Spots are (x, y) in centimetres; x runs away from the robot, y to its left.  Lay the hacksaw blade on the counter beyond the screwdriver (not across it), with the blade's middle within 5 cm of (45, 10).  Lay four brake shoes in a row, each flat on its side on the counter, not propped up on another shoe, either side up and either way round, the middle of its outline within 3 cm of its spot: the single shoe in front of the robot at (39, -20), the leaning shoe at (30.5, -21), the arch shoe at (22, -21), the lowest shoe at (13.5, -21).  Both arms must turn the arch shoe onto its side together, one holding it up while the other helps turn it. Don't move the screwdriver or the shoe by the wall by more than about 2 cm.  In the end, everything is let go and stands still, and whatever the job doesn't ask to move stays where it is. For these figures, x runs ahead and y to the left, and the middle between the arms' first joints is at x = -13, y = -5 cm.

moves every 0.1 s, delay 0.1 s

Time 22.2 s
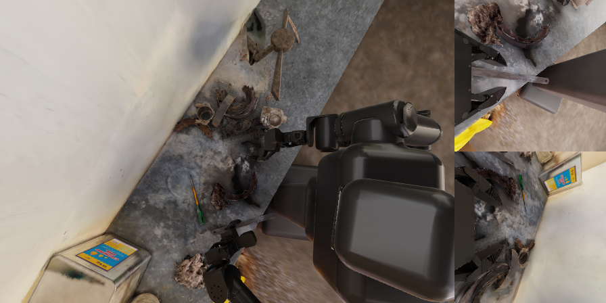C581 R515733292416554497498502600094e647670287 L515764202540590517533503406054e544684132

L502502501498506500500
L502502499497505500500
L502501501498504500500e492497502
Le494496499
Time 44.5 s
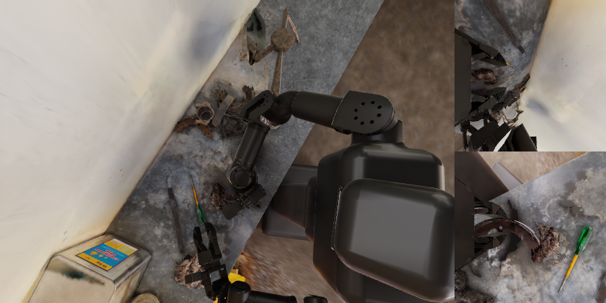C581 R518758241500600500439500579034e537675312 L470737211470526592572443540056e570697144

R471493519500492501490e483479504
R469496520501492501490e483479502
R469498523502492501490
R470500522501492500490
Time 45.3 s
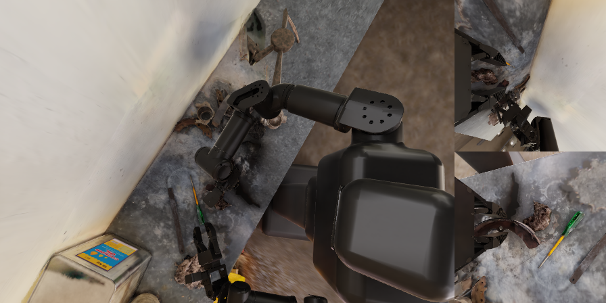C581 R495756256500600498422501563034e527662313 L470737211470526592572443540056e570697144

R468499525502491501490
R470500523502492501490
R471500522501492501490
R470500523501492501490
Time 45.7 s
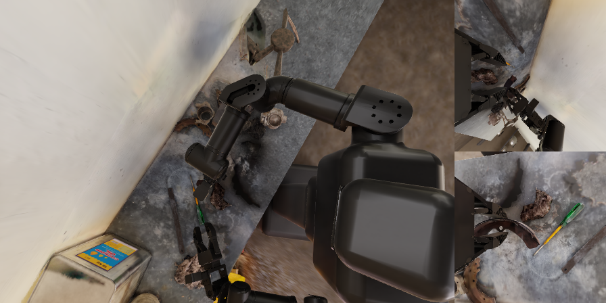C581 R482756265500600499415500552035e522652314 L470737211470526592572443540056e570697144

R470500523501492501490
R471500524502492500490
R473500522502491500490
R472500522501491501490
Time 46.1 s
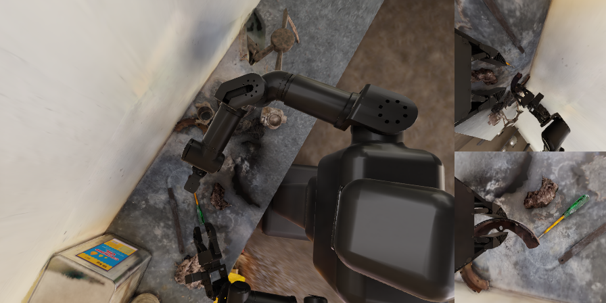C581 R471756273500600499409500541035e519645313 L470737211470526592572443540056e570697144

R475503520501492501490
R478505519502492501490
R482508515501492500490
R483510515501492501490
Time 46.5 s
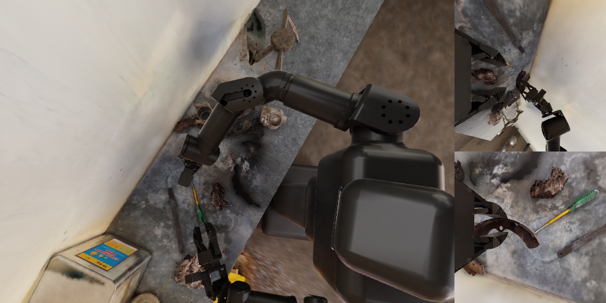C581 R462758279500600498404500529035e518644311 L470737211470526592572443540056e570697144

R487513513501494501490
R492515509501495500490
R496515506
R498515504
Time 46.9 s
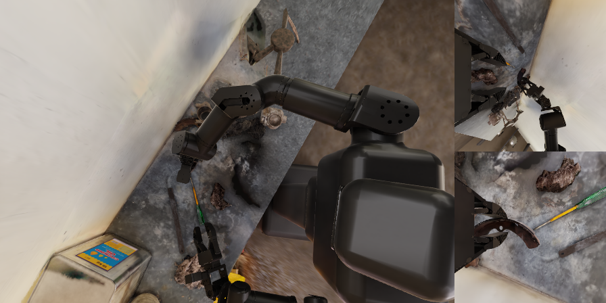C581 R458762282499600499402499522035e518647309 L470737211470526592572443540056e570697144

R500515503
R501514502e504516495
R500509503e504512498
R501508501
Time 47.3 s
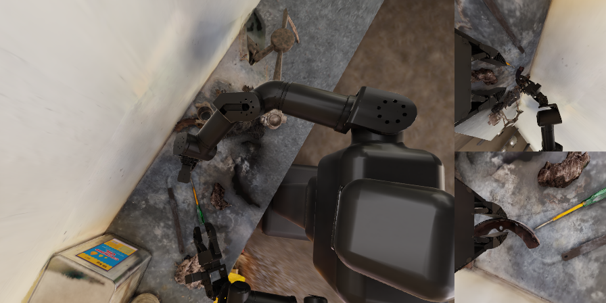C581 R458767282499600499402499521035e519651307 L470737211470526592572443540056e570697144

R500507502
R500507501
R500507500
R499508502
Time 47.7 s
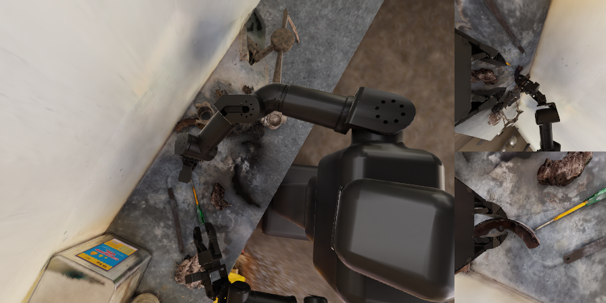C581 R458770283499600499402499522035e519653306 L470737211470526592572443540056e570697144

R500506501
R500504502501500500520
R500503502501500500520
R500503501501500500518
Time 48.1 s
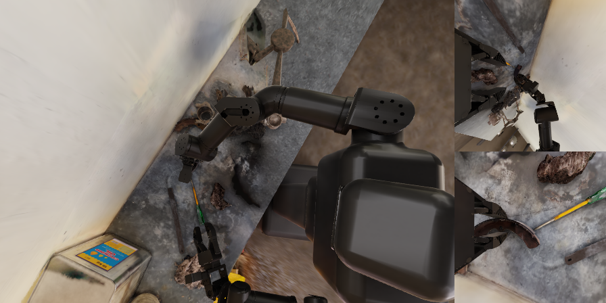C581 R458771283498600499402499522045e520655305 L470737211470526592572443540056e570697144

R501503501500500500509e503506501
R502502501e503505502
R503503502
R503502501
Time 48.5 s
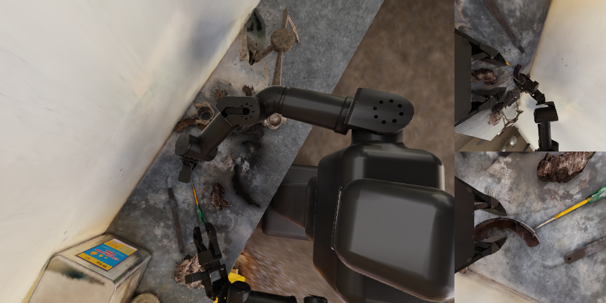C581 R458771282498600499402499522053e520656305 L470737211470526592572443540056e570697144

hold
hold
R500501502
hold
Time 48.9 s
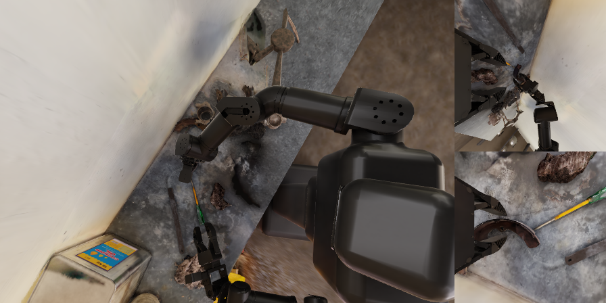C581 R458772283498600499402498522053e520656305 L470737211470526592572443540056e570697144

hold
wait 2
R500494500
R500488500
R499475500
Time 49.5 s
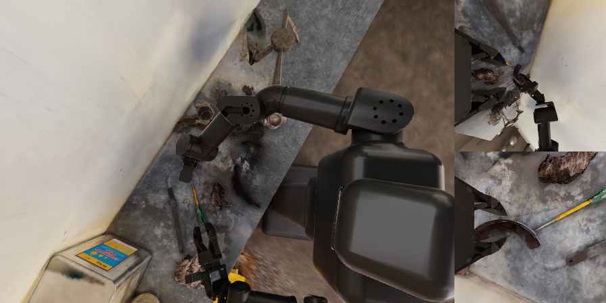C581 R459770283499600500402499522053e520653307 L470737211470526592572443540056e570697144

R499466500
R502468507
R507475513500501500500
R513485523500503500500
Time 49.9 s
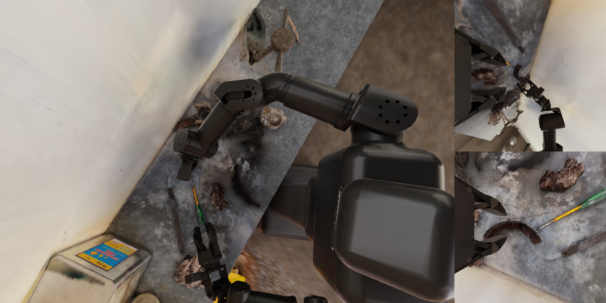C581 R460759287499600500403499523053e521647316 L470737211470526592572443540056e570697144

R516491526500503501500e515494531
R518494530500503500500e517497532
R518495526499503500500
R518495528500503500505
